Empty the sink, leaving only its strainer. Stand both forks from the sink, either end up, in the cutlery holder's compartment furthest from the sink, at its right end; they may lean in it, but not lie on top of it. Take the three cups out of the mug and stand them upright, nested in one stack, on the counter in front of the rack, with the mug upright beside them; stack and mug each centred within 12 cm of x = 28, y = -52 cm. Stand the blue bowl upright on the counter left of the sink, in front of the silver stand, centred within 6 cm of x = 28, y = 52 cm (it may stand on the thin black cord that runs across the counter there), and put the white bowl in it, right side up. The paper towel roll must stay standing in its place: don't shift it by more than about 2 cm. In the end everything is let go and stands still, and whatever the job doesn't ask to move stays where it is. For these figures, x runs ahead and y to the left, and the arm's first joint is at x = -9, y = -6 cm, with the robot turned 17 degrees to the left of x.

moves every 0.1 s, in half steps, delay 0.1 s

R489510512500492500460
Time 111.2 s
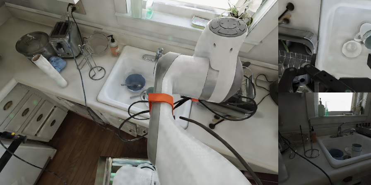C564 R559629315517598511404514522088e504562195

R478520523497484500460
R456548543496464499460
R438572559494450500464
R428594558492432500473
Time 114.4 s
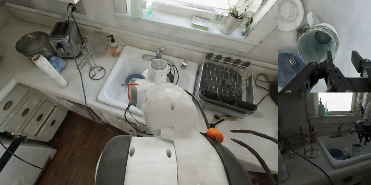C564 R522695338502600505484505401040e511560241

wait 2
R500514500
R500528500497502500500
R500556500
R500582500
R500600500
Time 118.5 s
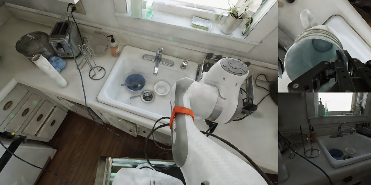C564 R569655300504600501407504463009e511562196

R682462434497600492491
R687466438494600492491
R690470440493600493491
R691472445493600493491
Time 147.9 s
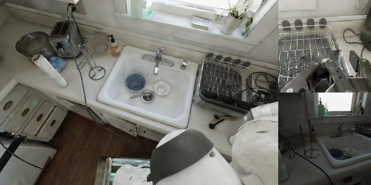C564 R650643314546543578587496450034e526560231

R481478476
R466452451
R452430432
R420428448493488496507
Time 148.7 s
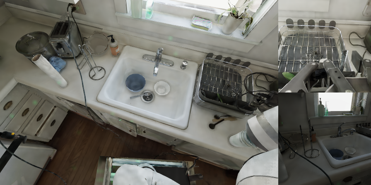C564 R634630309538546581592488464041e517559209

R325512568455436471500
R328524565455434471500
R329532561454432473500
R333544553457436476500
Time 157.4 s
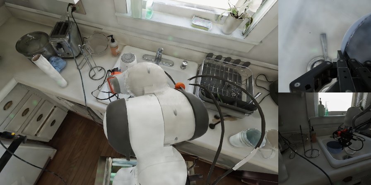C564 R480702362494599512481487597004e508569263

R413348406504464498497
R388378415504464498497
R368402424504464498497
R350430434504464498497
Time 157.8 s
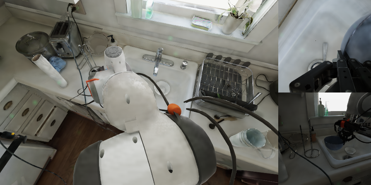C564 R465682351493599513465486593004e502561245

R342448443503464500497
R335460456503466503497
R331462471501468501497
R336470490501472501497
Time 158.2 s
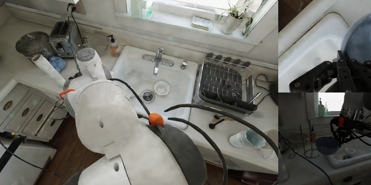C564 R441676342491599514449484584004e498560239

R339480507501472501497
R370510517499480501497
R400536521499486501497
R441556521496492502497
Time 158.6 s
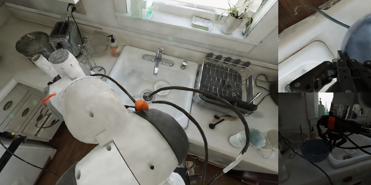C564 R419674340490598515438482576004e495562246

R467562521
R481548520
R488532519
R488518516
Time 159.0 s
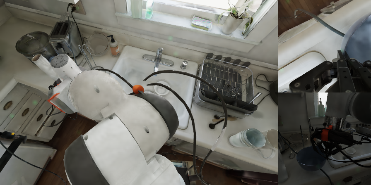C564 R415685340490599512435485575004e494566256

R486510514
R488508513
R489508514
R490506513
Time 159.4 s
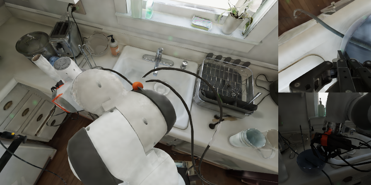C564 R415689340490599511435485575003e494568259

R490506513
R492500512
R492494512
R493488513
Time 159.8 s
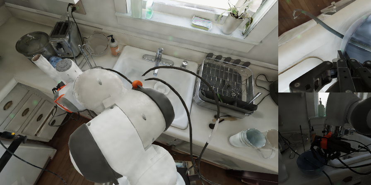C564 R414692341490599511435485575003e494569261

R493486513506502503497
R493484513506502503497
R495486509
R497488506
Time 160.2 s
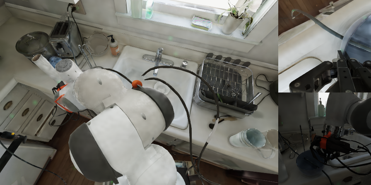C564 R414691342489599512436483575003e494569261

R500492503
R503494500
R504496498
R504496498
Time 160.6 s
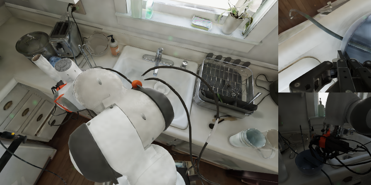C564 R413690342488598513436482575003e493569261

R504498498
R504500496
R504502496
R504502496
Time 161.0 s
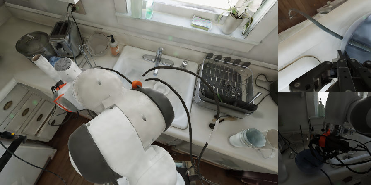C564 R413690343488598514436482575003e494569260

R504502496
R503502497
hold
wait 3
R500500500500500500527
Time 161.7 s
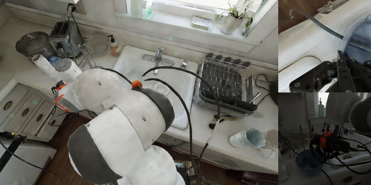C564 R413690342489598514436482575003e494569260

R500500500500500500527
R500498500500500500526
R501500499500500500516
R503482494497500500507
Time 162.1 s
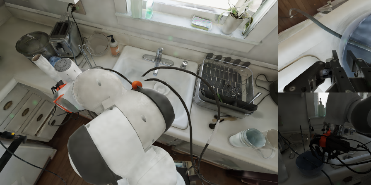C564 R413690342489598514436482575027e494568260

R504464493
R518432493497500500510
R530406492497500500510
R568420510494504497509
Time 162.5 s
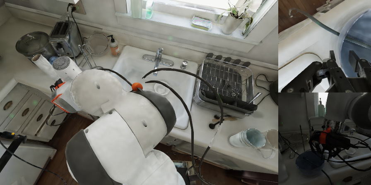C564 R414685343489598515438482576036e494567257

R604444530491508495500
R637502539488512492500
R655550543487514493500
R656588536484516493500
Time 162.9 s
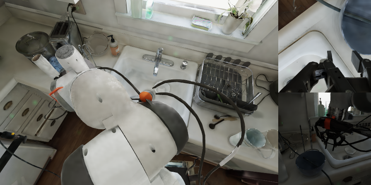C564 R429676348494599514443484581040e497564250

R653608530486516495500
R642618533489514495500
R635624538489514495500
R631628542489514495500
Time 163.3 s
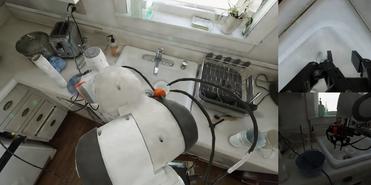C564 R454690352500600509452493587040e501565255

R627632547490516496500
R623636551491518495500
R619640555491520495500
R614644557491522495500
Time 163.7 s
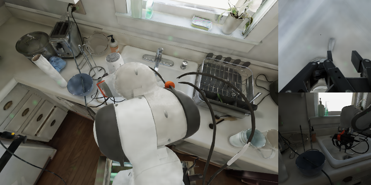C564 R476707356506600504460499592040e505571266

R613648561491522495500
R590648553493516496500
R569650546494512497500
R536628535496506499500
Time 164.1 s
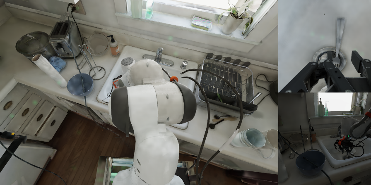C564 R494725362510599499470504595040e509580278

R513608527
R498572523
R491544519
R490526516
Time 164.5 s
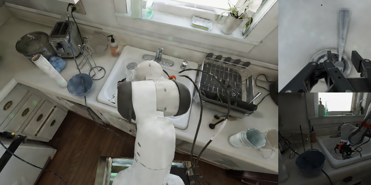C564 R498738364510599497473506596040e510589286

R493518513
R496518510
R497518509
R497518506
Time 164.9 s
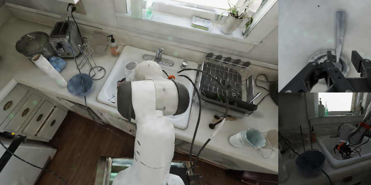C564 R498739365510599498472505596040e510590287

R499516504
R497510503
R497504503
hold
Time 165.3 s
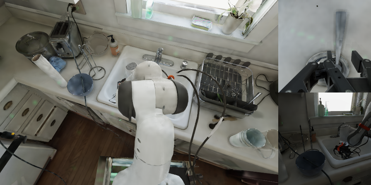C564 R498741365510599497472506596040e510592288

R500496500
R500496497
R500496497
R500496497
R500496497
R500496497
R500496497
R500496497
R500496497
R500496497
R500496497
R500496497
R501498496
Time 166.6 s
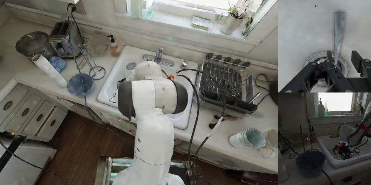C564 R497741366510599497472505596040e510592289

R500498494
R500500494
R501500496
hold
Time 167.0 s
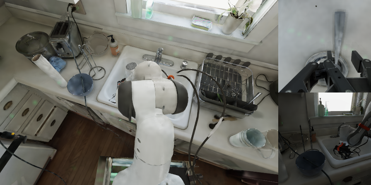C564 R497741366510599497472505596040e510592288

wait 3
R500506500
R500512500
R501518501501502501500
R501524501
R503526503
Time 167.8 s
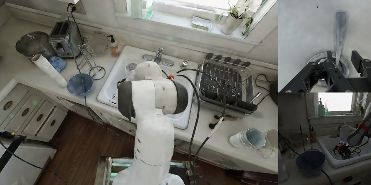C564 R497741365510599497472505596040e510592288

R504530504
R504532504
R503534506500502500500
R503536506
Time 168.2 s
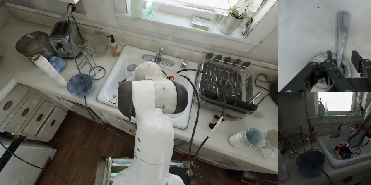C564 R498743364510599497473505596040e510592289

R503536508
R502536510
R502536513
R502536513
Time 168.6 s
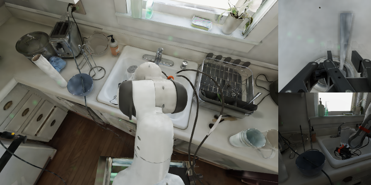C564 R498746363509600497474505596040e510594290

R502536516501502499500
R503536517
R502536518
R502536518
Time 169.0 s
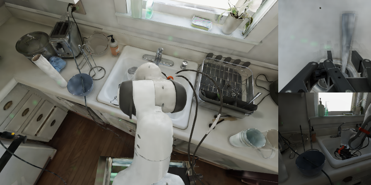C564 R498748363509600497475505597040e510596291

R502536518
R502536518
R503536517
R503534517
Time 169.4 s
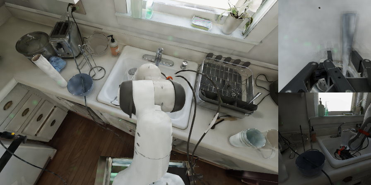C564 R498751363509600497475505597040e510597292

R502534516
R500530517500498497460
R500500500500500500460
R500500500500500500462
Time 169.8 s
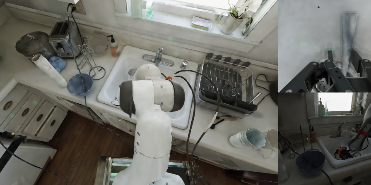C564 R499752363509600497475505597033e510598292

R500502497500500500472
R500502497500500500481
R501502496500500500486
R501502499500500500486
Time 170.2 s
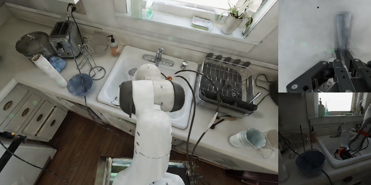C564 R499752363508600497475505597014e510598292

R501502499500500500486
hold
R493484502
R486464506
R468422511
R449386512
R425362503496512502490
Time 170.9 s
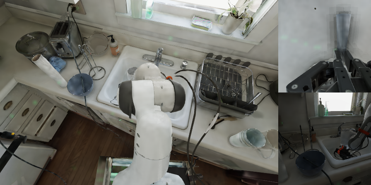C564 R497747365508600499475503597014e509595291

R406350494493522502490
R434360470494530506490
R469374451495534509490
R534386424498542514490
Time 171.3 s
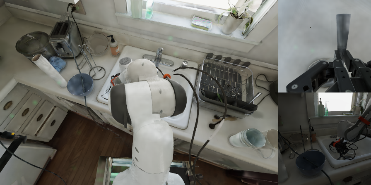C564 R485727366506600499484502599014e506584282

R583392405499548518490
R613388390502554524490
R623382385506554525490
R622378384509552525490
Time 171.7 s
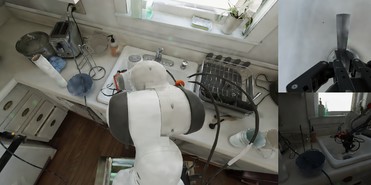C564 R496713355497600498511503599014e509572267

R616374384510550524490
R611374387510550524490
R608374387510550524490
R611374393512550525490
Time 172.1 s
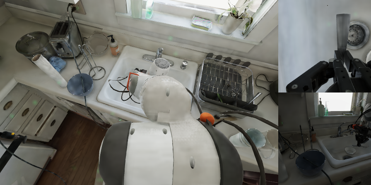C564 R515697340485599505540502592014e511561244

R612372397512550525490
R617374407513550527490
R620374415513550527490
R624378428522548526490
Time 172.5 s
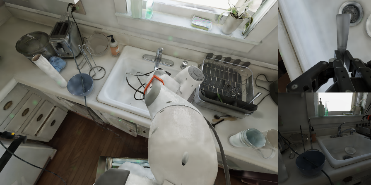C564 R535680325478596514565504576014e507558223

R630380439529546525490
R638384452540544522490
R641386460547542517490
R648390470553542514490
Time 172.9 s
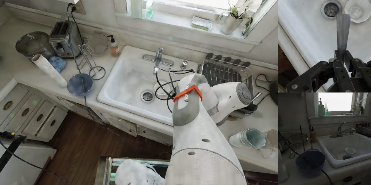C564 R557665315474590534583503556014e503559209

R652392477554542513490
R662392486555542511490
R674392495557544510490
R684394499555544509490
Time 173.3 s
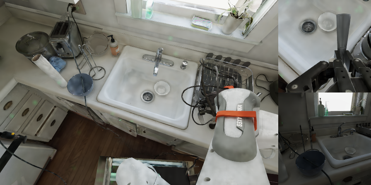C564 R578651309479576562594498534014e502561202

R691398500552546506490
R697402500551546504490
R700404502550546506490
R702406505548546505490
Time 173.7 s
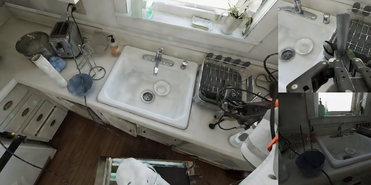C564 R603637306494554584600499507014e507560202

R704406507548546505490
R689428528545542499490
R672452548544538495490
R632480562532530489490
